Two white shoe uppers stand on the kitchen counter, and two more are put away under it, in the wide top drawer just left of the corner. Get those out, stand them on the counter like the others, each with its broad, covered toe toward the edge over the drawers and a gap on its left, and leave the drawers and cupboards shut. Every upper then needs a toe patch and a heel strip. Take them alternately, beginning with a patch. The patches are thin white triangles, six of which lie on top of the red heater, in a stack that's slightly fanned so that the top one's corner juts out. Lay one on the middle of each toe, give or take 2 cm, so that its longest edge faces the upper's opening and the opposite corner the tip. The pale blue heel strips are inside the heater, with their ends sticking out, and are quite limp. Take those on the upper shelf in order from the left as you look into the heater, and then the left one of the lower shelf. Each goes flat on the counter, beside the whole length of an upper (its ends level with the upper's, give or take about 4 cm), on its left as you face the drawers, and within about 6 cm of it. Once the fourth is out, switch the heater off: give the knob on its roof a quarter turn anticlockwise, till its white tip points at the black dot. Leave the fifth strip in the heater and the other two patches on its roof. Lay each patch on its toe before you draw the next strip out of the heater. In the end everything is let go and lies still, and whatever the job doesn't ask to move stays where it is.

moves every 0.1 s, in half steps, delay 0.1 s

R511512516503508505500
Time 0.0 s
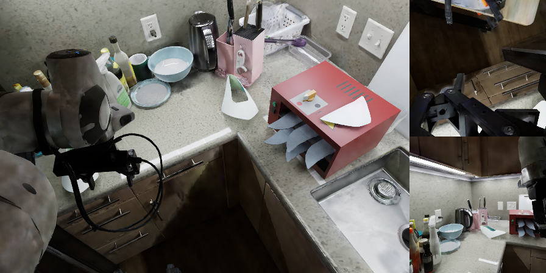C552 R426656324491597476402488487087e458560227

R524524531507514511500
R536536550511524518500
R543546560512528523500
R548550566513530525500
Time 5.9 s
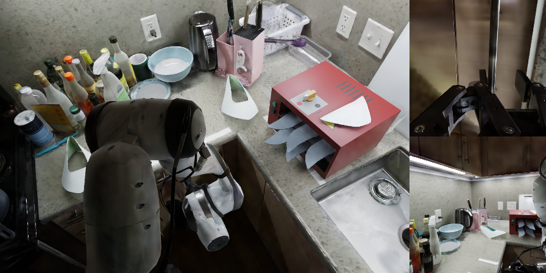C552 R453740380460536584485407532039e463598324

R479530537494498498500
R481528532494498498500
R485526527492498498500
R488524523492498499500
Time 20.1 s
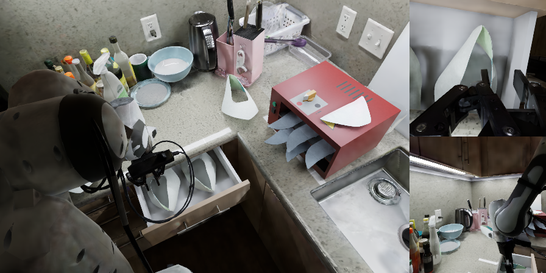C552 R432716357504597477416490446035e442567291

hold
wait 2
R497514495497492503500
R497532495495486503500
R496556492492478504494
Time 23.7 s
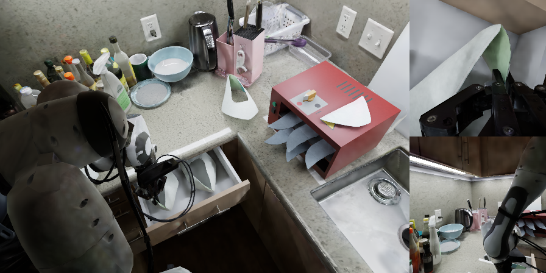C552 R431738351508590457430475434007e434583309

R521424488452500467493
R526432485450498465493
R536430466465498472493
R546426448478498476493
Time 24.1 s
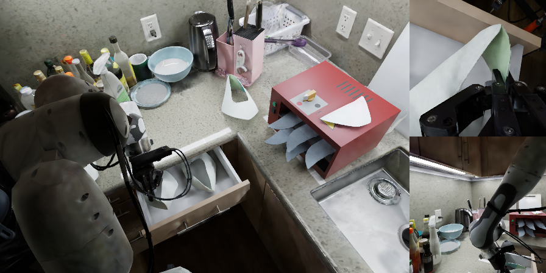C552 R431726349518574436427466441007e433586312

R555418428489500482493
R560406412496500486493
R563394398500500487493
R561388390503500490493
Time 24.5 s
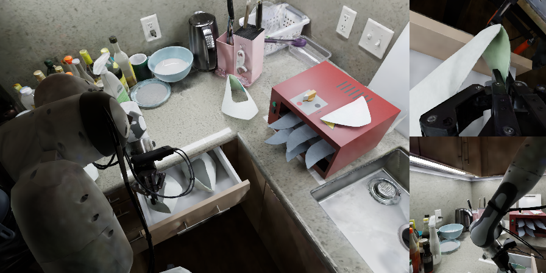C552 R436720342521569431426465443006e434584310

R556374392510500495493
R551366397518500497493
R538362422532500504493
R526362441543500510493
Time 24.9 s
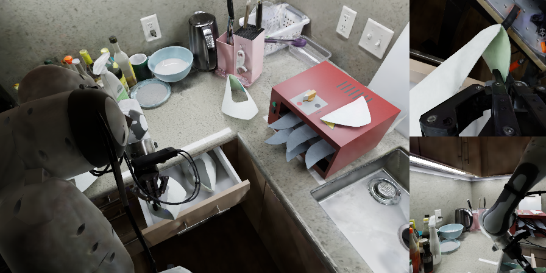C552 R442707332521571432426466442007e441571297

R516374457549502516493
R511386466553502517493
R509422465540502513493
R510454461525502506493
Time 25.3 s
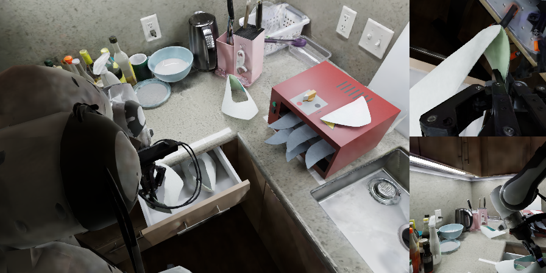C552 R443690331513585449428473436006e452559275

R512482462513500500493
R515498467506500496493
R515504473502500494493
R516502478502502492493
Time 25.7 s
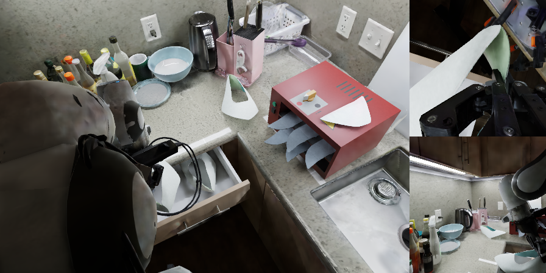C552 R443686329510589455429475434006e457557264

R512498483
R506494487
R501492492
R499494496
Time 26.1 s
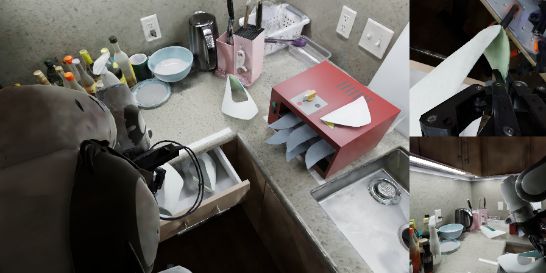C552 R444686327513589455428477434006e458557262

hold
hold
hold
hold
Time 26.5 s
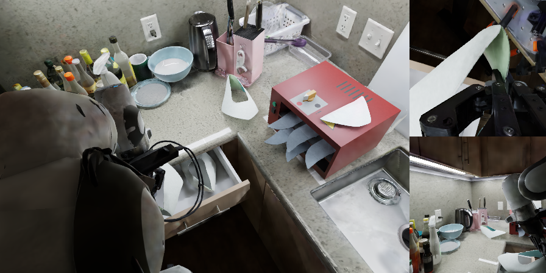C552 R444686326512589456428478434006e459556260

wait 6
R499500504
R499500504
R498498506
R498498506
R499498504
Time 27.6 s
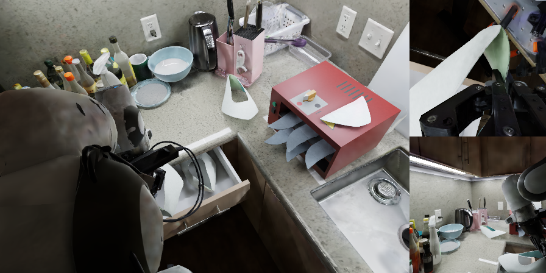C552 R444686326513589456428478434006e459556261

hold
hold
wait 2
R493498515502512501493
R487494527506524502493
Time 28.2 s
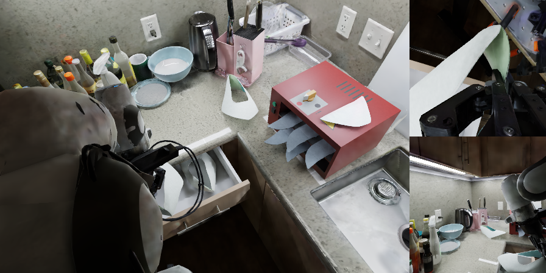C552 R444686327513589456428478434006e459556261

R481494546510538501493
R476494555512548502493
R474494561512554502493
R475496563512556502493
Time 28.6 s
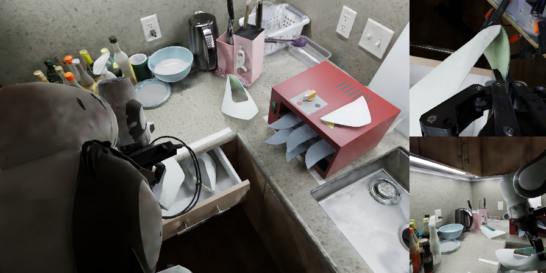C552 R442685332506591459418481446006e459557262

R475498565512558502493
R475500565510558501493
R475502563506558502493
R477502564504560501493
